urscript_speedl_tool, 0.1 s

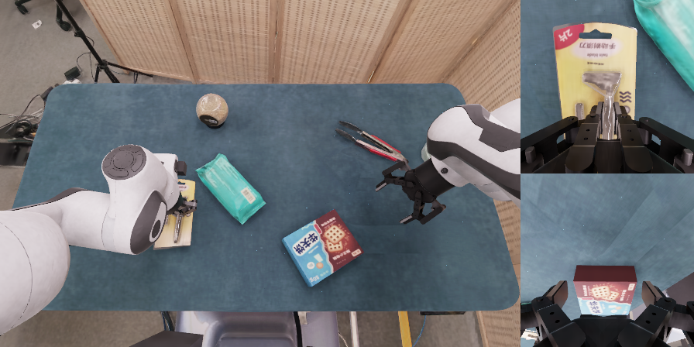R 324 705 189, -43 87 -25, 50 0 -86, 85. L -213 767 184, 1 100 -1, 100 -1 -2, 11. Camera 837, 0 93 36, 100 0 0

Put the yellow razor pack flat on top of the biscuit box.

speedl(in_tool([0.000, 0.000, 0.000, 0.00, 0.00, 0.00]), a=5) # right
rq_move(1) # right
speedl(in_tool([-0.009, 0.093, -0.152, -0.02, 0.05, 0.10]), a=5) # left
rq_move(255) # left
